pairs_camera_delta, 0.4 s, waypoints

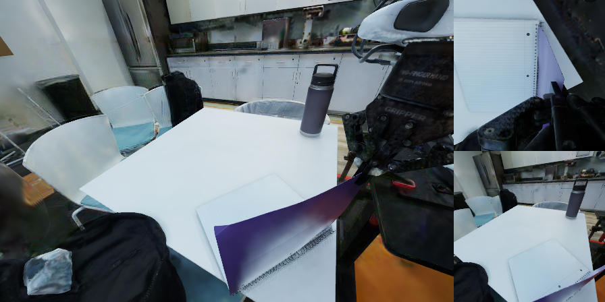R 209 39 257, -14 84 52, 43 52 -73, 2. Camera 400, -7 -81 -59

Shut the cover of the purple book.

position x=-13 y=-12 z=+25 rotation rx=-0.3 ry=+1.6 rz=-2.0 grip=+40
